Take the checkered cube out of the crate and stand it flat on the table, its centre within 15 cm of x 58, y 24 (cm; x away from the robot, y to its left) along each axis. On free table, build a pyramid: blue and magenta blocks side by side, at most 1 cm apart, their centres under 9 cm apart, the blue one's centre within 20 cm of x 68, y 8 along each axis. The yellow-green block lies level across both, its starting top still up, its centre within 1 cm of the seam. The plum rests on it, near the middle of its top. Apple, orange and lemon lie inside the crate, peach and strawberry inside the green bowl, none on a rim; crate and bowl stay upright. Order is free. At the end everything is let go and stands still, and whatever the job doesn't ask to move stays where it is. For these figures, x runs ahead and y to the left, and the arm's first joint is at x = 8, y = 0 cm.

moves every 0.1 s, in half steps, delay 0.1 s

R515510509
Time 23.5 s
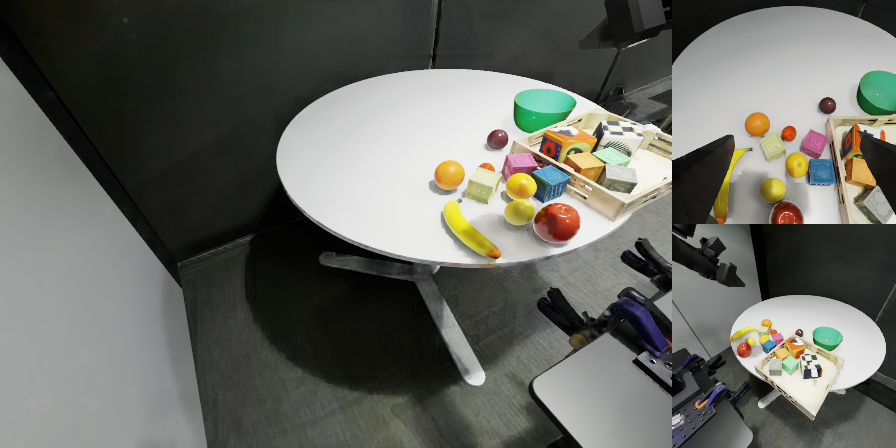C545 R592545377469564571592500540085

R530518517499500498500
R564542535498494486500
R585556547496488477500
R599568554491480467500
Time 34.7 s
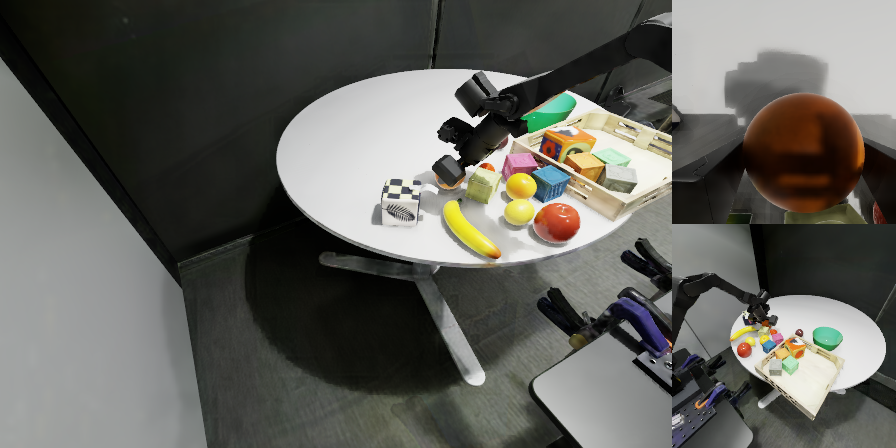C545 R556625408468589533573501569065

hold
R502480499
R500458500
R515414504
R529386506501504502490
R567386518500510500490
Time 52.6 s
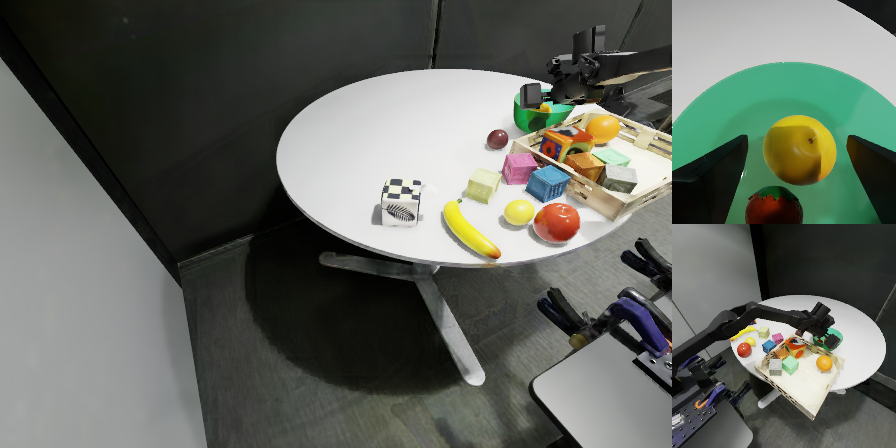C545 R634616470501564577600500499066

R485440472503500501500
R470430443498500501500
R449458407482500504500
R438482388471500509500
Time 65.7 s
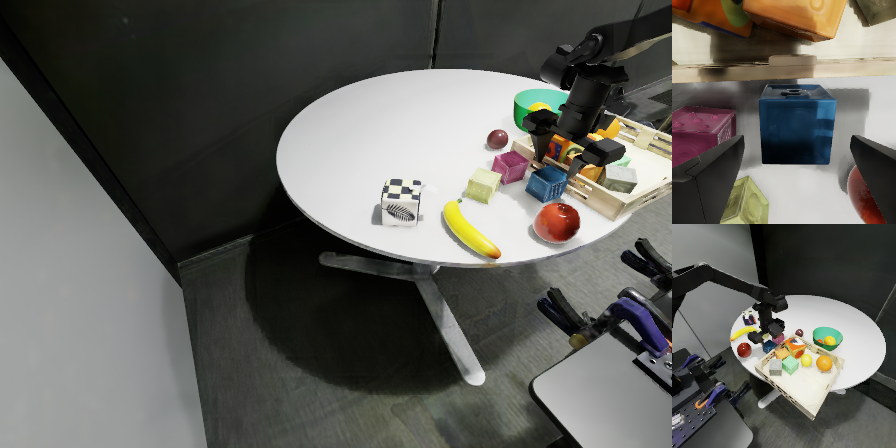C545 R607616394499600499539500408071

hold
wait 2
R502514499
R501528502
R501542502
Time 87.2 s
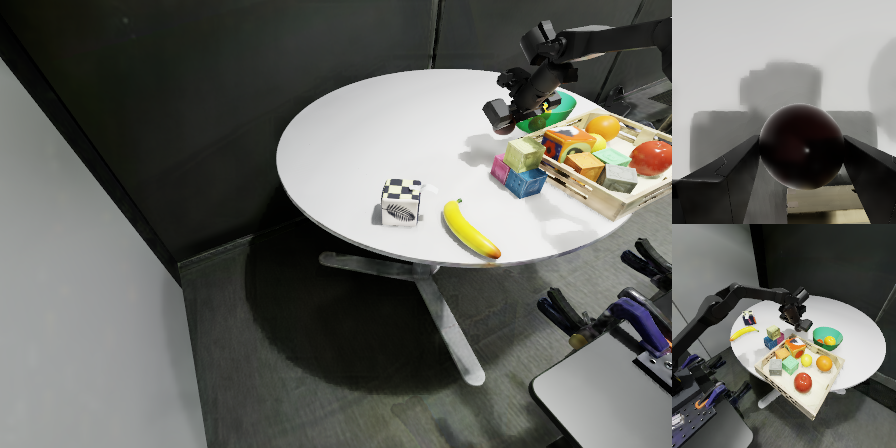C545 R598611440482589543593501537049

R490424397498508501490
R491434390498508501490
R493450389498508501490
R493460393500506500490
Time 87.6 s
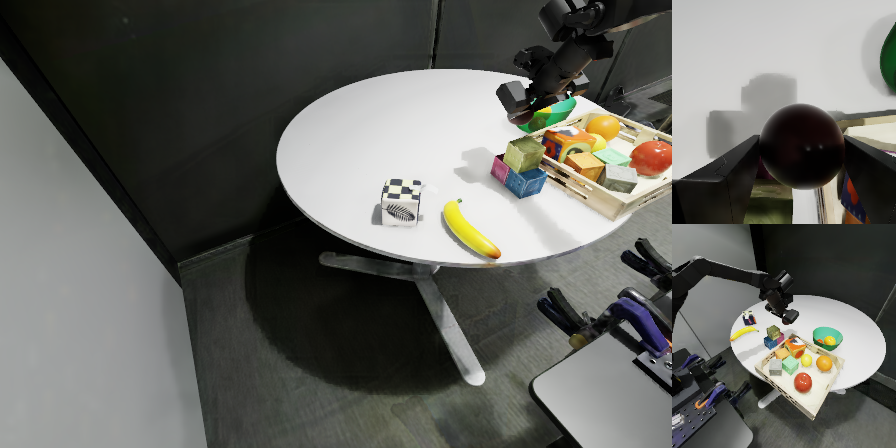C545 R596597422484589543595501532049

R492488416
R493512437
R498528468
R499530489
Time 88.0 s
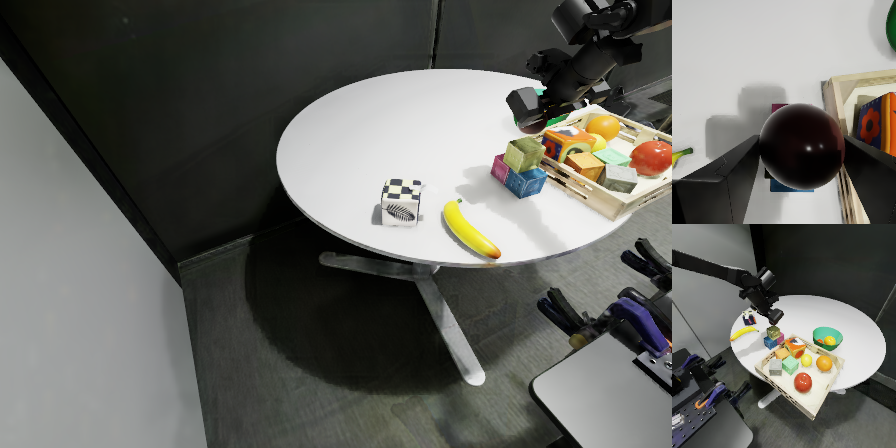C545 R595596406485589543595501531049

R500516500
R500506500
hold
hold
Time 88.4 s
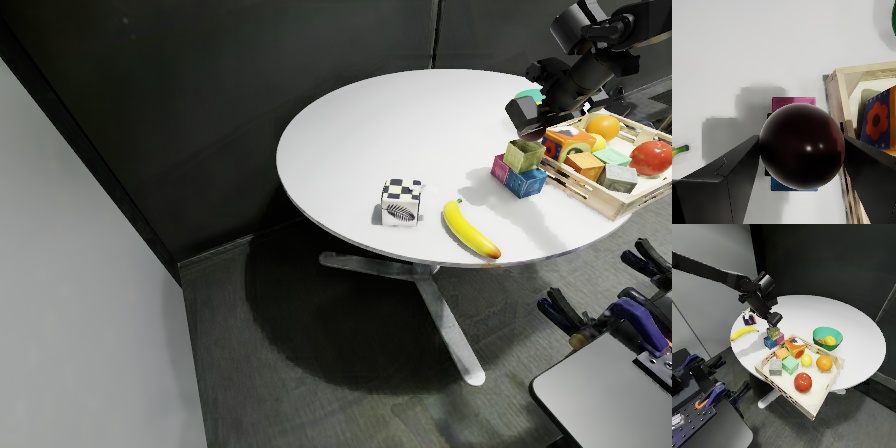C545 R595598406485589544595501530049

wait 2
R500508500
R501518502500502500490
R500520500
R500518500
R500508500500500500521
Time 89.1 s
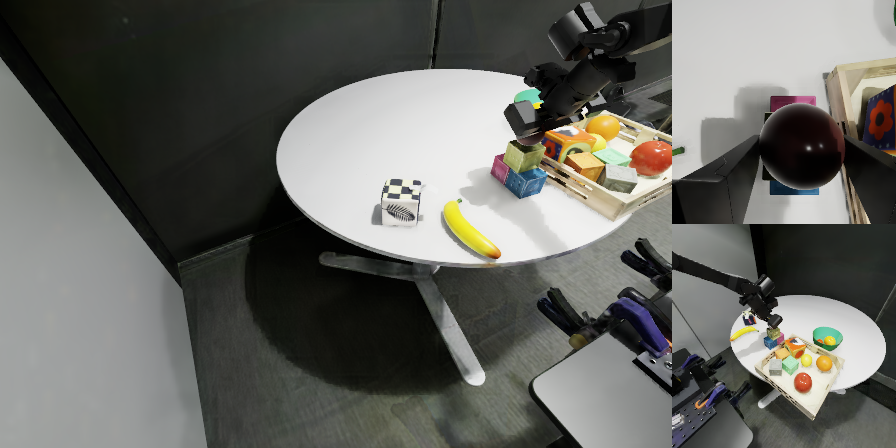C545 R595601406486589544596501529049

R498502501500500500521
R500500500500500500520
hold
hold
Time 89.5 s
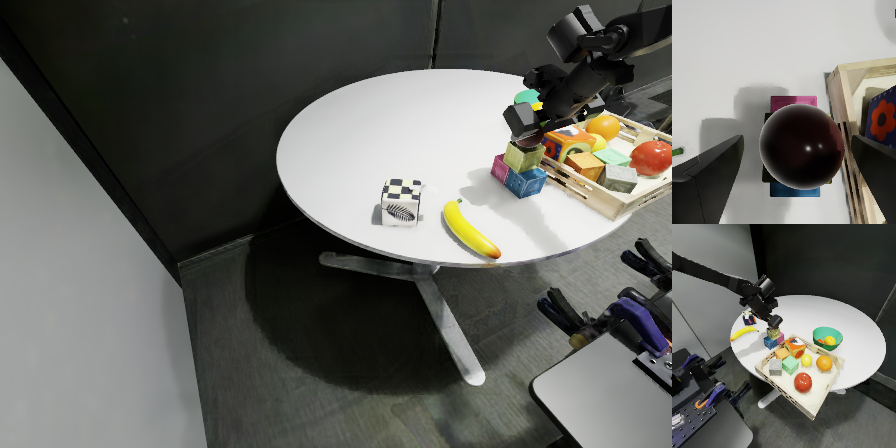C545 R595601406486589544596501529071

hold
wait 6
R502482495
R504464489
R507426477
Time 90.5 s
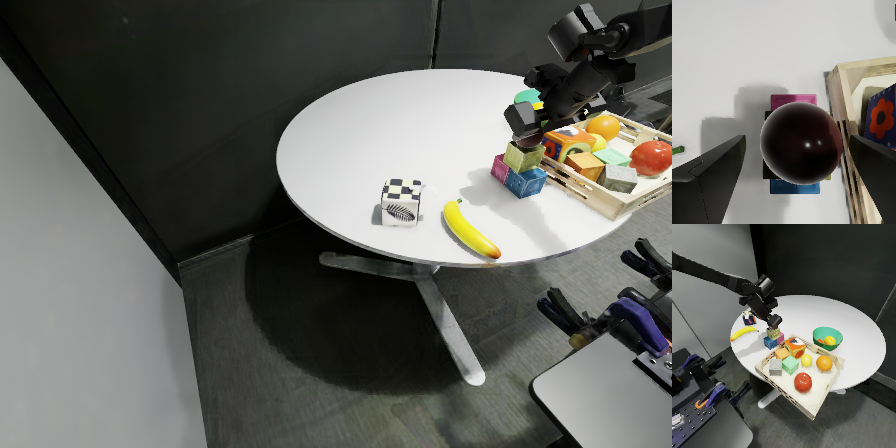C545 R595599405486589544596501529069

R511400466
R515414451500500500515
R519442441500500500515
R516474449498500501509
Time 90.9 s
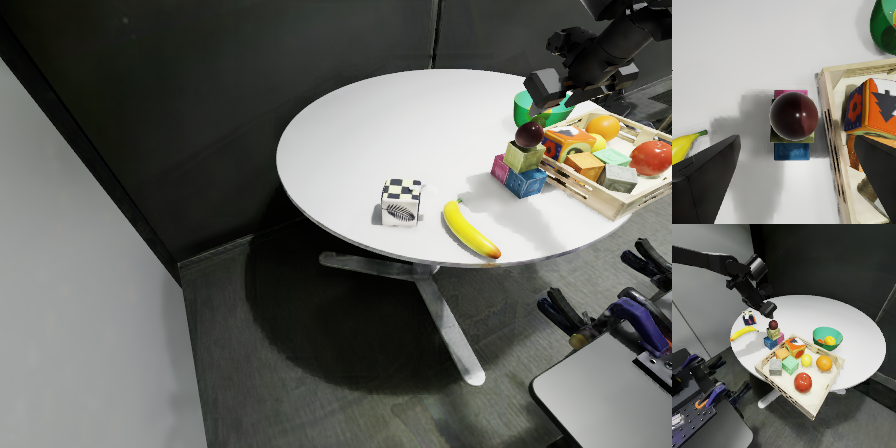C545 R597583398486589544596501529082

R511486462
R504496480
R503500492
hold
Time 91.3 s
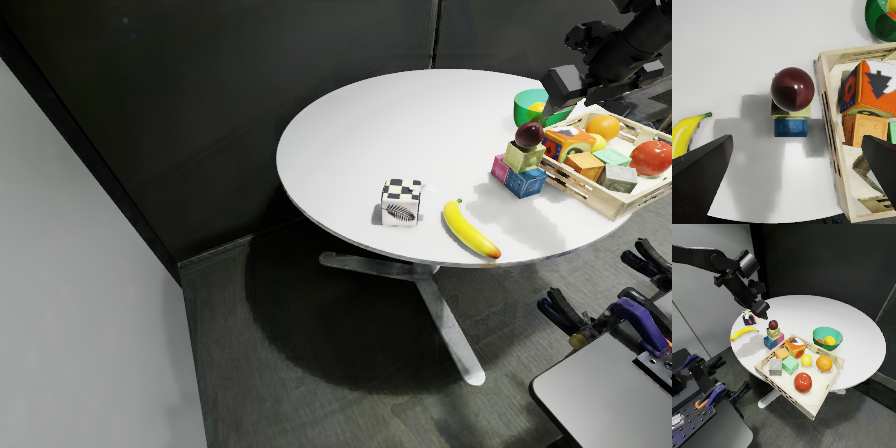C545 R599580392486589544596501529087

hold
hold
hold
hold
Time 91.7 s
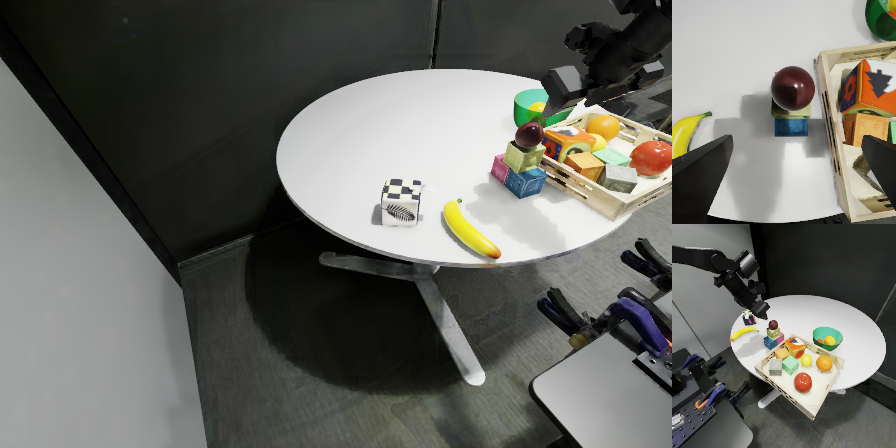C545 R599580392486589544596501529087

hold
hold
hold
hold
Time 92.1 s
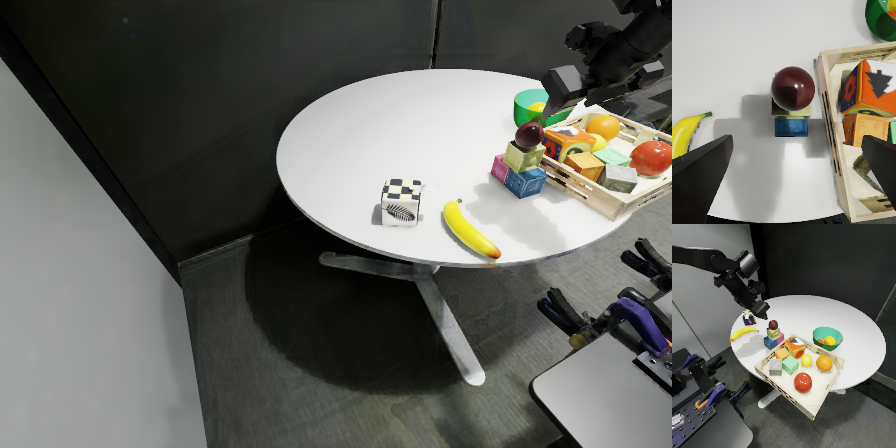C545 R599580392486589544596501529087

hold
hold
hold
hold
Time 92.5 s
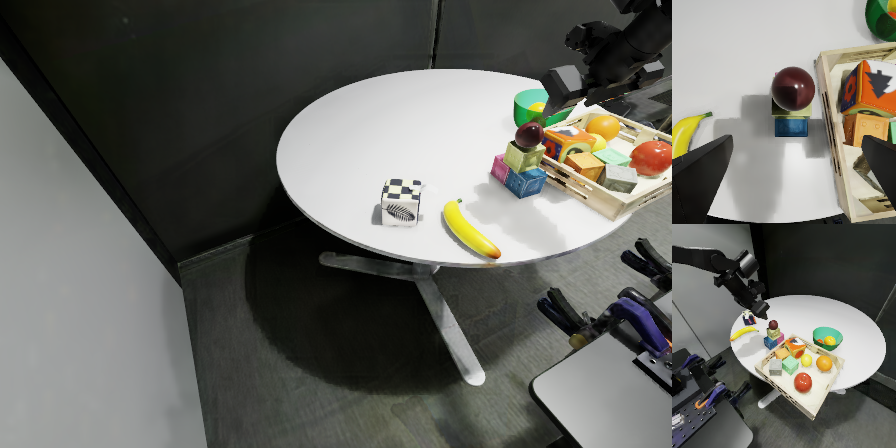C545 R599580392486589544596501529087

done
